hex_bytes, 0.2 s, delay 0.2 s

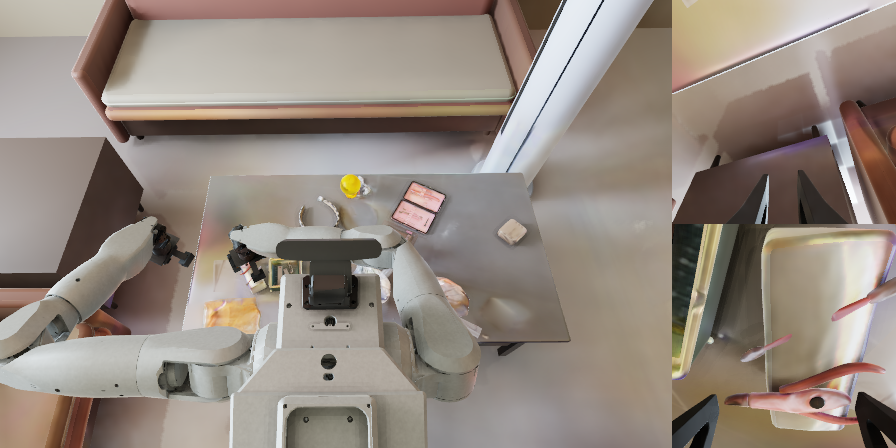R -316 1314 612, -5 99 10, -88 0 -47, 83. L -575 1230 589, -15 99 7, -38 0 -92, 18. Camera 1382, -1 86 50, 100 1 0

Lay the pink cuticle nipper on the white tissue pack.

7DB7F87708087FD800000800800800800800800CE2
